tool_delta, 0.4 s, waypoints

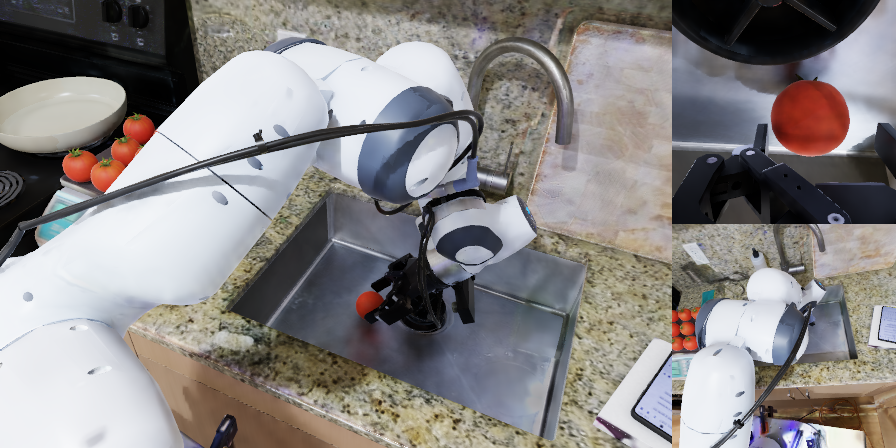R 70 782 717, -68 72 13, -20 -2 -98, 78. Camera 825, 0 63 77, 100 0 0

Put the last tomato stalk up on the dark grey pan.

R509492520502497500499
